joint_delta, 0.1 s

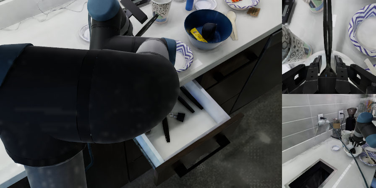R joints -169 -68 109 -157 -99 42, 624 219 78, 46 -7 -88, -50 -84 -20, 28. Camera -24 -12 811, 52 15 -84, 28 -96 0

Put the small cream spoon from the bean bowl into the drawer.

R488448507572522456500
